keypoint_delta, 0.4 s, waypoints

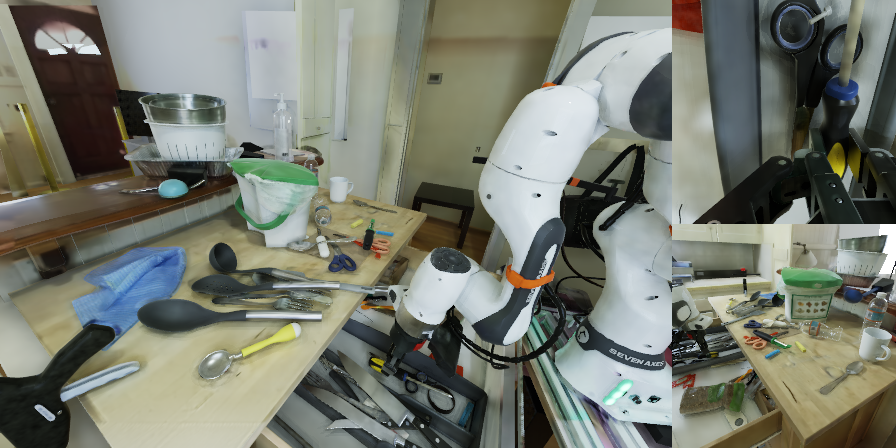R 156 598 433, -18 98 8, -51 -3 -86, 22. Camera 440, 2 44 90, 100 -5 0

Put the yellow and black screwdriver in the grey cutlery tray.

R501501499489500484508500516
